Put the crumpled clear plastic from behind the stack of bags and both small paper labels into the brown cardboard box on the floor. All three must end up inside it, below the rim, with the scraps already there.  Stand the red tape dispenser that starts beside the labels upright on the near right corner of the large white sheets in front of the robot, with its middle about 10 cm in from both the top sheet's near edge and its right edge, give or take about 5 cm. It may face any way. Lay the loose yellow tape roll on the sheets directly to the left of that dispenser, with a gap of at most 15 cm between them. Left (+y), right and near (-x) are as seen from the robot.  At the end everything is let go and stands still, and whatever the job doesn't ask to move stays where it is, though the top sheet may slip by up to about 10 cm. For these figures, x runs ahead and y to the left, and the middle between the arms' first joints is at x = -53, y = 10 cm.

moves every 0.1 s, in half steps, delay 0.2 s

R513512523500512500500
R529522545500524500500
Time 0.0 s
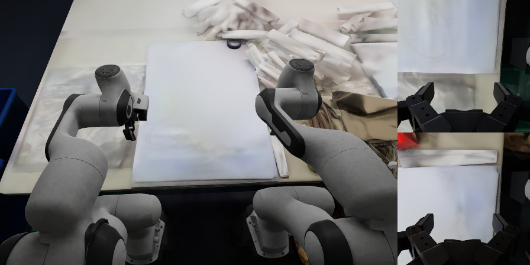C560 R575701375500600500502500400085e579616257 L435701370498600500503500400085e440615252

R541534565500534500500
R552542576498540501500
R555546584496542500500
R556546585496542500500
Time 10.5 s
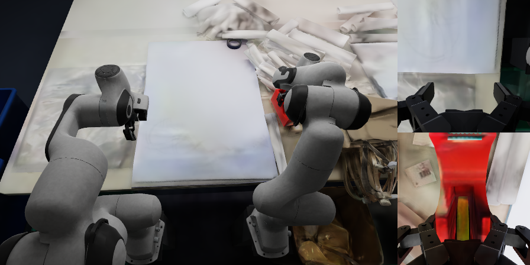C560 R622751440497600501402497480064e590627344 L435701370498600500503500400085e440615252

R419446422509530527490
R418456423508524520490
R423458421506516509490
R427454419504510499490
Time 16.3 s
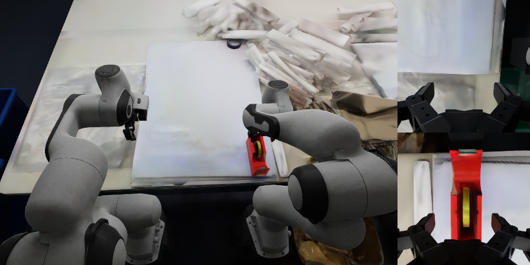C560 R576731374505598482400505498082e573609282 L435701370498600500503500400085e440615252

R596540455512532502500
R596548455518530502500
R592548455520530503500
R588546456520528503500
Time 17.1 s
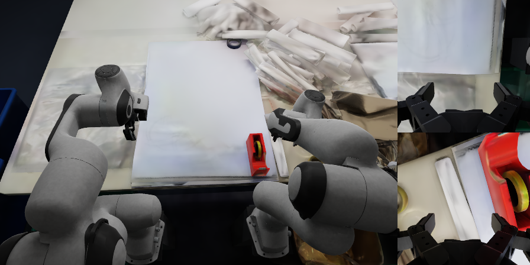C560 R604737372500600499405500531082e573609279 L435701370498600500503500400085e440615252

R587548465498526501500
R589552469494526502500
R590554473494526502500
R592554476493526503500
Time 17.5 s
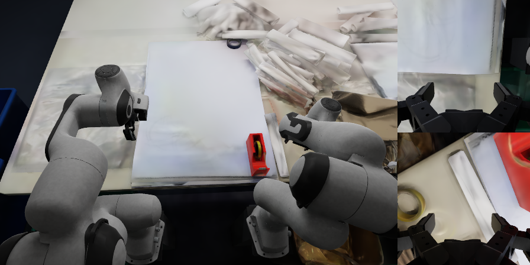C560 R617740369501600503410500544082e575609282 L435701370498600500503500400085e440615252

R593554480493528503500
R591554481493528503500
R592554483493528503500
R581570481493526505500
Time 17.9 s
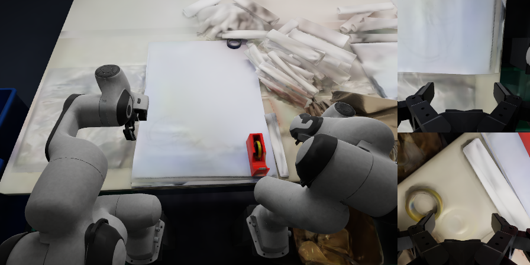C560 R631743368502600503418499557082e580608291 L435701370498600500503500400085e440615252

R568584481493524505500
R543598483493516505500
R522602485493510505500
R506596487494506507500
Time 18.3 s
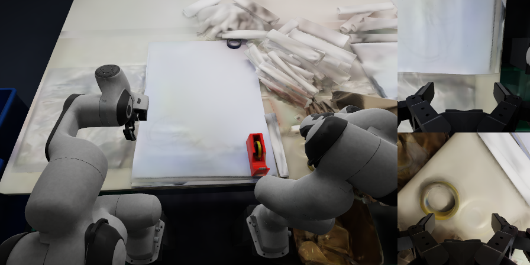C560 R643750368503600503425500566082e587609301 L435701370498600500503500400085e440615252

R499574486494502507500
R497564486494500507500
R493554488496498506500
R491550488498498505500
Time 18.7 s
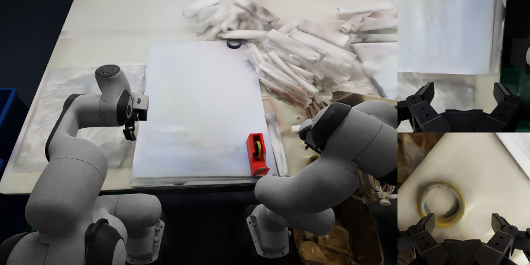C560 R645759367502600501427501568082e593611310 L435701370498600500503500400085e440615252

R488548487498498505500
R488548486496498506500
R488546486496498506500
R490546485496498506500
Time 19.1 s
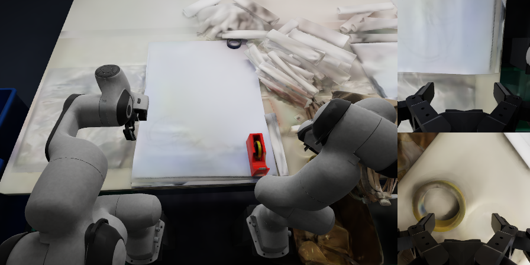C560 R645763368502600502427500568082e595612314 L435701370498600500503500400085e440615252

R490544485498498505500
R490538485498498505500
R489532483496498506500
R489528483495498504500
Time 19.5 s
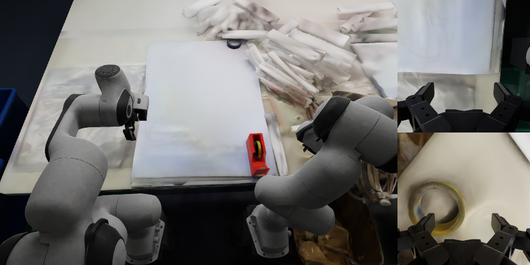C560 R645766368502600502427500568082e597614317 L435701370498600500503500400085e440615252

R489524483495498504500
R489522483497498503500
R489522483497498503500
R489520483
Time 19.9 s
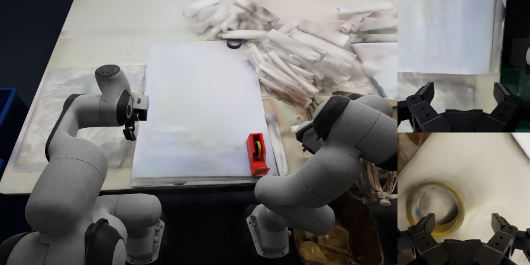C560 R645767368502600501427500568082e597614318 L435701370498600500503500400085e440615252

R490516487
R494508490
R495502493
R499496496
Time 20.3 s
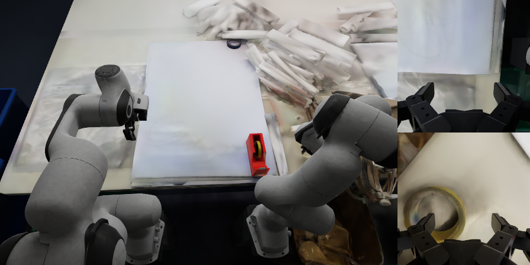C560 R644770366500600500426501567082e598615319 L435701370498600500503500400085e440615252

R501494497
R502494499
R500494500
R498494501
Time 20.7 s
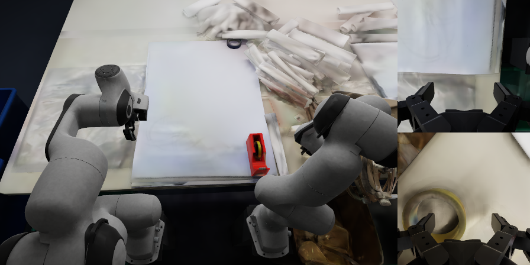C560 R644770366500600500426500567082e598615320 L435701370498600500503500400085e440615252

R498494501
R498494501
R498494501
R497496499
R497498499
hold
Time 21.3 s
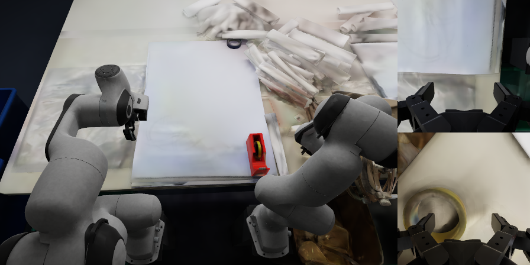C560 R644769366501600500426500567082e598615319 L435701370498600500503500400085e440615252

hold
hold
R500500500499500503460
R500500500499500503460
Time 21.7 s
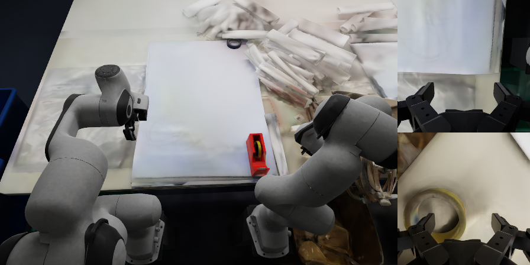C560 R644769366501600500426500567082e598615319 L435701370498600500503500400085e440615252

R500500500499500503460
R500500500498500501460
R500500500498500501460
R500500500498500501460
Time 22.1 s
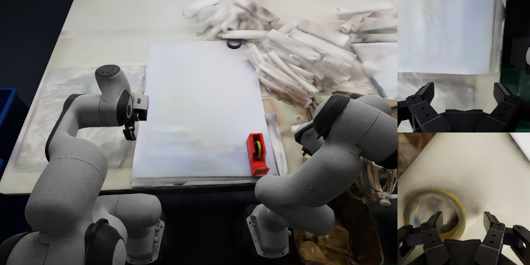C560 R644769366500600500426500568050e598615319 L435701370498600500503500400085e440615252

R502500499498500501460
R503500501500500500469
R503498503500500500478
R503500503500500500488
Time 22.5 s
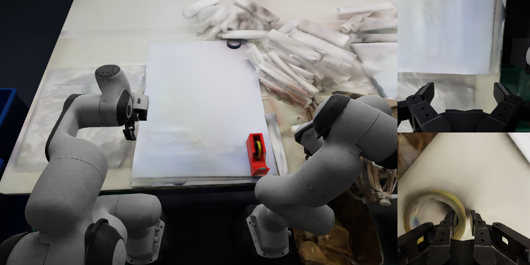C560 R644769366500600500426500568012e598615319 L435701370498600500503500400085e440615252

R503500501500500500488
R503500501500500500488
hold
hold
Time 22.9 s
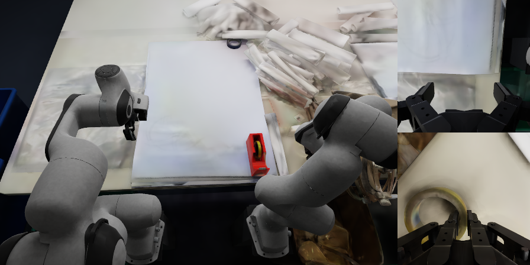C560 R644769366500600500426500568011e598614318 L435701370498600500503500400085e440615252

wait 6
R491482499
R480462499
R456426498
R435396498
R416390495502494499490
R406398490504488499490
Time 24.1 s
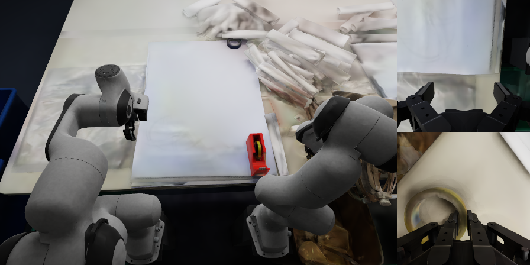C560 R641764367499600498425500567011e594612313 L435701370498600500503500400085e440615252

R400414486504484499490
R399430484504484499490
R397440485503484497490
R400444486503482497490
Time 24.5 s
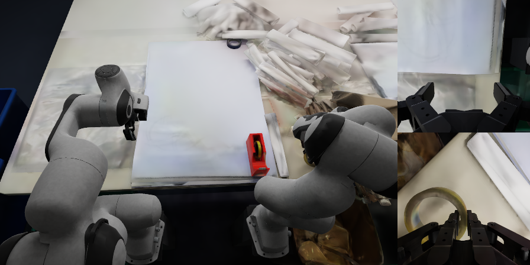C560 R630750367498600499420499560011e583608297 L435701370498600500503500400085e440615252

R400446486503482497490
R400446488503482497490
R400448488506482498490
R399450489506482498490
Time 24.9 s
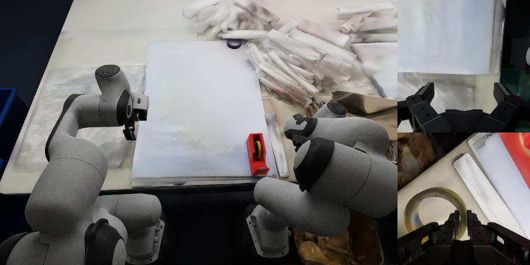C560 R617743366499600498414500551011e575608284 L435701370498600500503500400085e440615252

R397454490506482500490
R395456490506482500490
R393460491506482500490
R393464491506480500490
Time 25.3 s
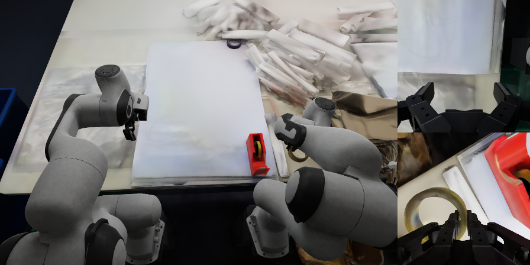C560 R604736365500600498409501541011e571611271 L435701370498600500503500400085e440615252

R393468491504480500490
R392472489505480502490
R393476491505480502490
R393478491505478502490
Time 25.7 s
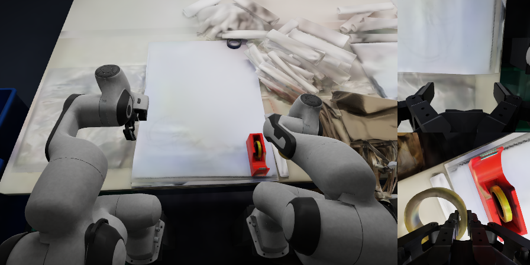C560 R590730365500600498405501530011e569615261 L435701370498600500503500400085e440615252

R392482489505478502490
R390486490505476502490
R390492490505476502490
R391496492503474501490
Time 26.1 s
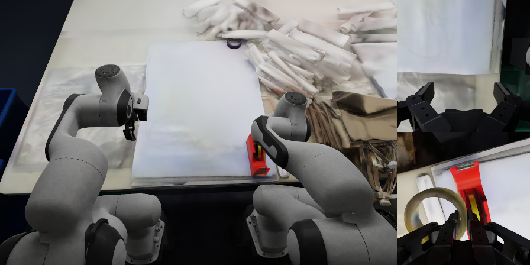C560 R575727364500600498401501517011e572617256 L435701370498600500503500400085e440615252

R393500491503474501490
R392504494503472501490
R391508496501472504490
R390512501501470504490
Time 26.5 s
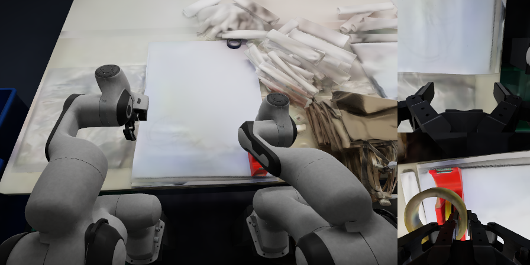C560 R561727363501600499400501501011e575618254 L435701370498600500503500400085e440615252

R389522503501470504490
R389530508501468504490
R393544508500466504490
R398554508500464506490
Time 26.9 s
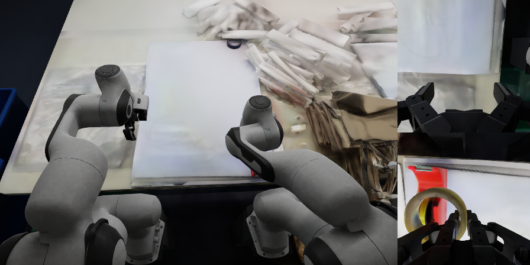C560 R548728361502600500401502486011e578616257 L435701370498600500503500400085e440615252

R410572508499474507490
R423586507498484505490
R440598507498492505490
R450606505498496505490
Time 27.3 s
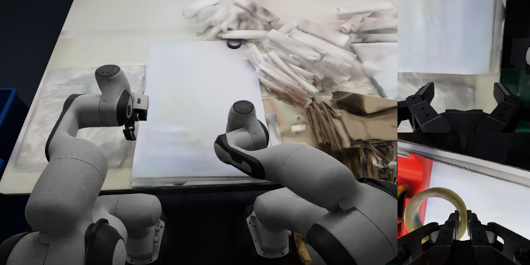C560 R537735362502600501404502471011e576612268 L435701370498600500503500400085e440615252

R461610505
R471608503498504505490
R482586503499506503490
R488576503
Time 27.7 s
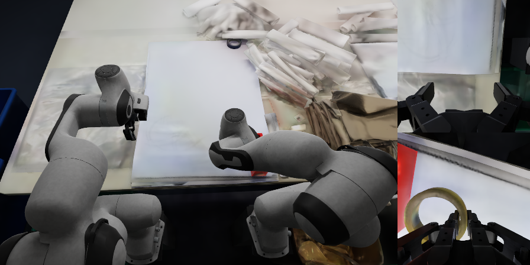C560 R532749362501600500405501468011e571609283 L435701370498600500503500400085e440615252

R491564504
R489556504
R489550504
R489544504
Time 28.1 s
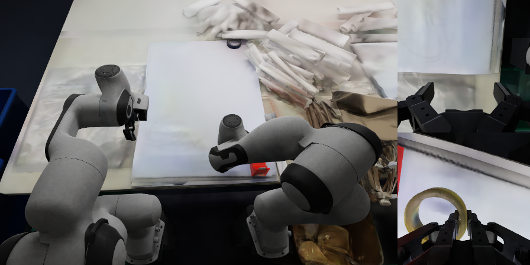C560 R532758362501600499405501469011e568608296 L435701370498600500503500400085e440615252

R487538505
R486532503
R484530504
R484526504
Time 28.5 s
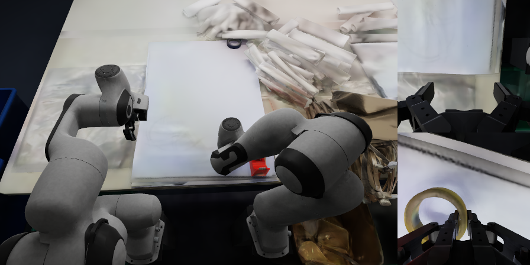C560 R532762362502600499405501469011e567609303 L435701370498600500503500400085e440615252

R484524504
R484524504502502506490
R484520504502502506490
R484516504502502506490
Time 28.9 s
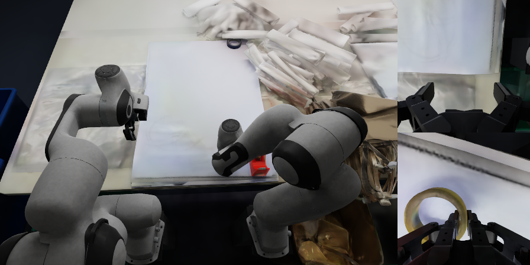C560 R532765362502600499405501469011e567610307 L435701370498600500503500400085e440615252

R486512503
R487510505
R487508505
R487508505
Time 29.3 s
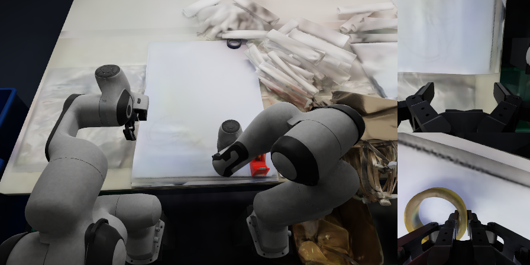C560 R532766362501600499405501469011e566610309 L435701370498600500503500400085e440615252

R490508502
R494506500
R496504500
hold
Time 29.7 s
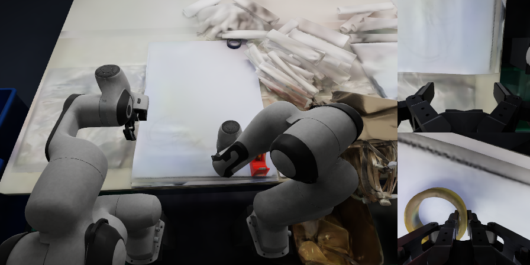C560 R530767362500600500405500470011e566611311 L435701370498600500503500400085e440615252

hold
hold
hold
hold
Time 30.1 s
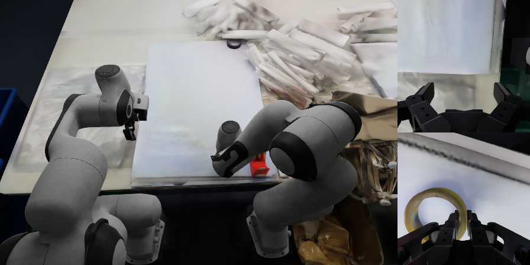C560 R530767362499600500405499470011e566611312 L435701370498600500503500400085e440615252

R502490499500500500540
R502480499500500500540
R502460499500500500540
R502440499499498498540
R506402498501496497540
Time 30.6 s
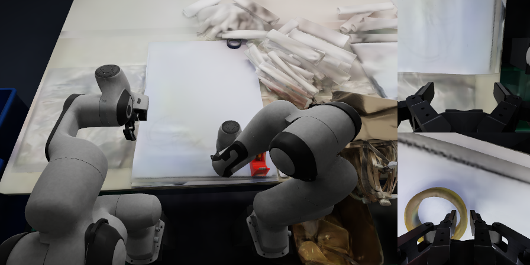C560 R530766363498600500404498471030e566610309 L435701370498600500503500400085e440615252

R507370497501496497538
R527354502503488497529
R544352508503480497520
R565378513501472497512
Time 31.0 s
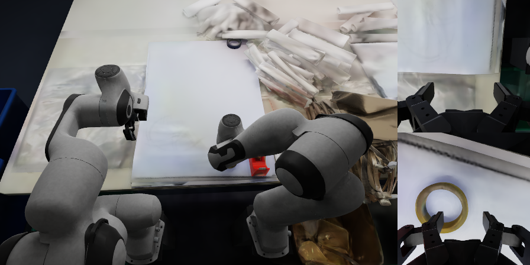C560 R530754365500600499404500471066e568609296 L435701370498600500503500400085e440615252

R574408513499466496500
R581436515499462496500
R585454518496460495500
R586462522495460493500
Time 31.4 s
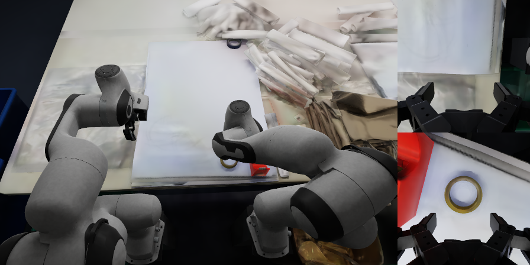C560 R540739369503600501409503458078e573609279 L435701370498600500503500400085e440615252

R587466523495460493500
R585468524495458493500
R583470525495458493500
R583474525495458493500
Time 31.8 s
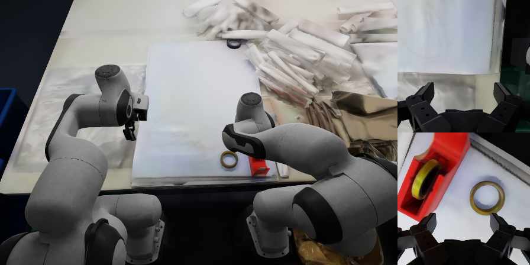C560 R553736375507600501418506442078e574609277 L435701370498600500503500400085e440615252

R584478527495460493500
R584484527493460494500
R585488529493460494500
R583496529491460495500
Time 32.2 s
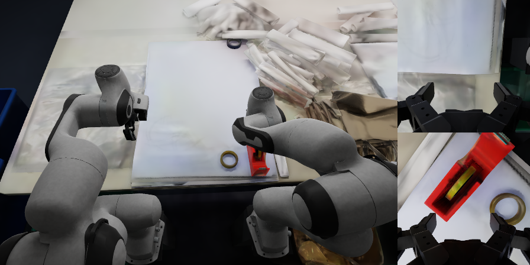C560 R567733380511599503431510429078e575609278 L435701370498600500503500400085e440615252

R582502532490462496500
R581508535490462496500
R580512539490462496500
R579516542490462496500
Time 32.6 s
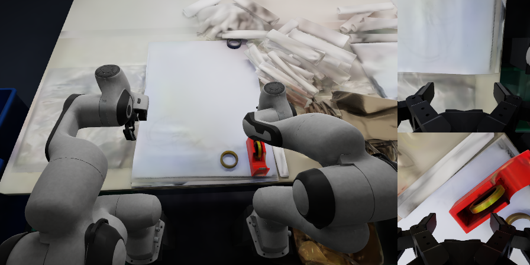C560 R580732384514599502445510417078e576609282 L435701370498600500503500400085e440615252

R578520544490464497500
R578524544492464497500
R579526546492464497500
R578530544492464497500
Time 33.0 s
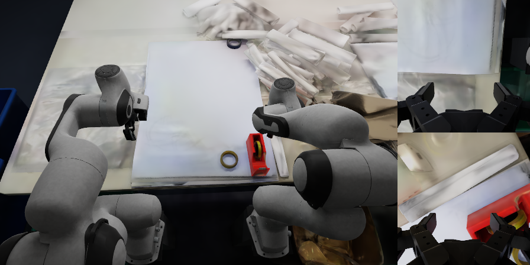C560 R593734390517598501459508409078e578608290 L435701370498600500503500400085e440615252

R578532544492464497500
R578534544491466495500
R579536546491466495500
R579538546491466495500
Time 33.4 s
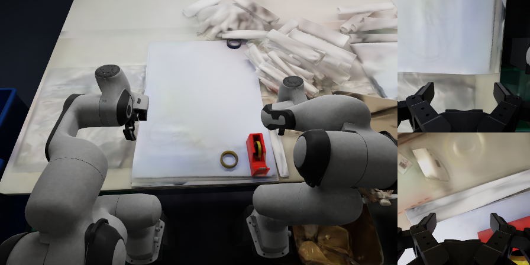C560 R605738395520598501474507404078e580608300 L435701370498600500503500400085e440615252

R579540546492466497500
R579542546492468497500
R579544546494468496500
R576548545493466494500
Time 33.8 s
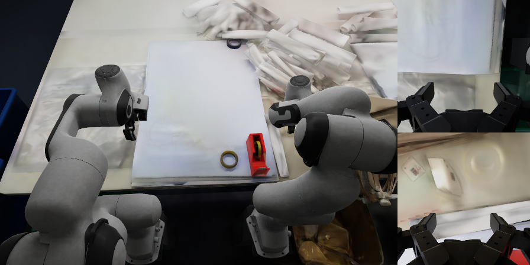C560 R617743401523597501488504401078e584610310 L435701370498600500503500400085e440615252

R573550544493464494500
R568562540494470496500
R562570536495474498500
R549576530495482498500
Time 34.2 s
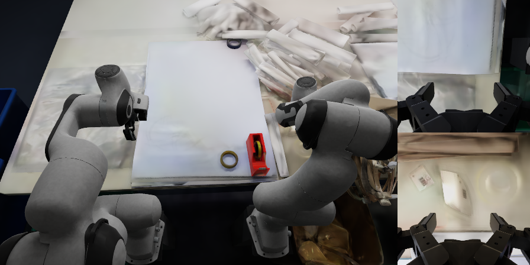C560 R629749406525597503503502400078e587614321 L435701370498600500503500400085e440615252

R537574524497488499500
R527566519497492499500
R517544515498494501500
R513534512
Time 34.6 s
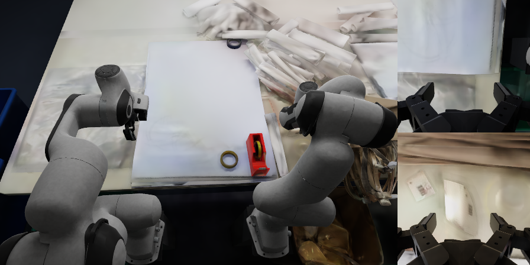C560 R635760408526597502508500400078e591618330 L435701370498600500503500400085e440615252

R512526513
R511524511
R508522510
R507522508
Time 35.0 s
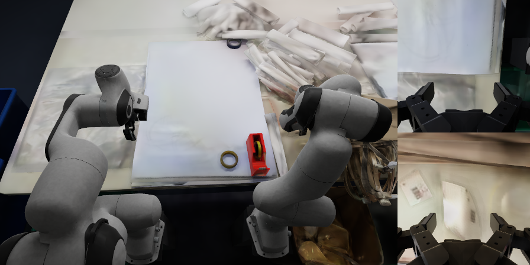C560 R637765409525597502509500400078e593621335 L435701370498600500503500400085e440615252

R507520508
R507520508
R509518507
R507512508
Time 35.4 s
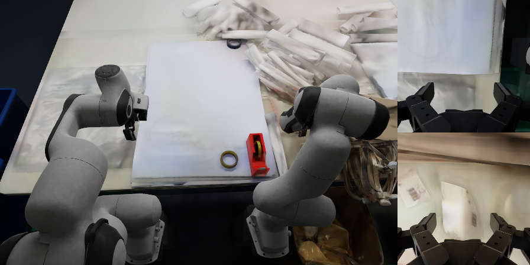C560 R637768409525597502509500400078e594623338 L435701370498600500503500400085e440615252

R506506509
R503502507
R503500507
R502498506
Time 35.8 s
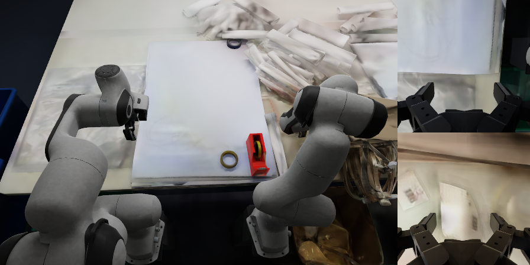C560 R638770409525597502509500400078e594624339 L435701370498600500503500400085e440615252

hold
hold
hold
hold
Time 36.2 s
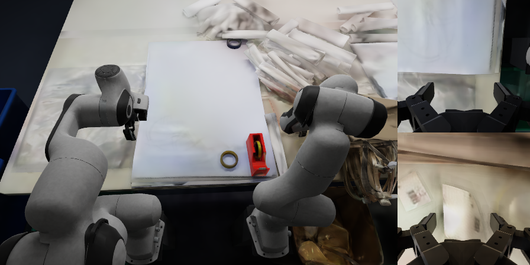C560 R639770410526597503510500401078e594624339 L435701370498600500503500400085e440615252

hold
R497502499500500500460
R497500499500500500460
R497500499500500500460
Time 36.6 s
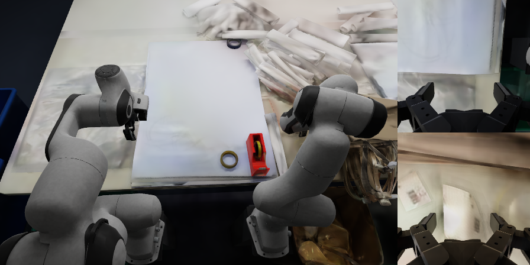C560 R639770410526597502511500401075e594625340 L435701370498600500503500400085e440615252

R497500499500500500460
R499500498500500500460
R499500498500500500460
R499500498500500500460
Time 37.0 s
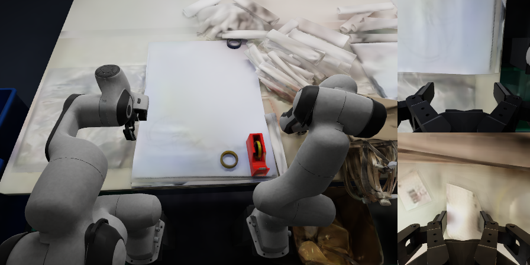C560 R638770410526597503511500401046e594625340 L435701370498600500503500400085e440615252

R499500498500500500460
R499500498500500500460
hold
hold
